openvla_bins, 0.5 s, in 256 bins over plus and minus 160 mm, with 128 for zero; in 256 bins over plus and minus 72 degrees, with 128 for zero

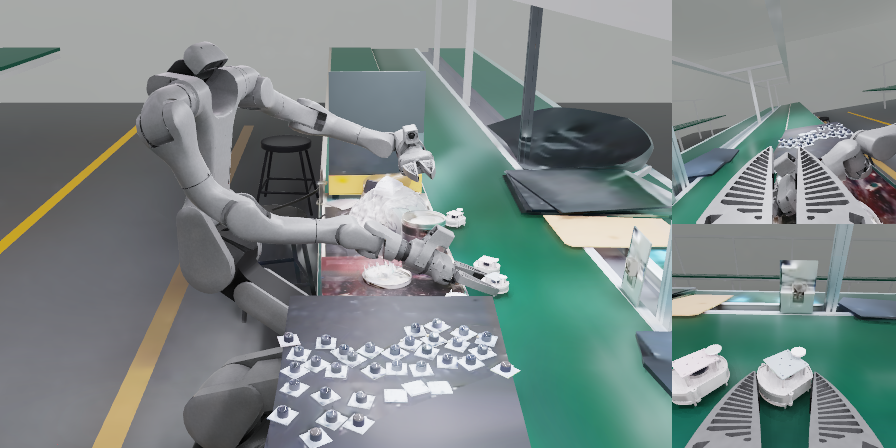R 403 157 1928, 92 36 13, 0 34 -94, 70. L 240 -131 2016, 6 37 -93, -98 18 1, 29. Camera 818, 0 -94 -34

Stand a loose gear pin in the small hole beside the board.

128 128 127 128 128 128 103 128 128 129 128 128 128 64
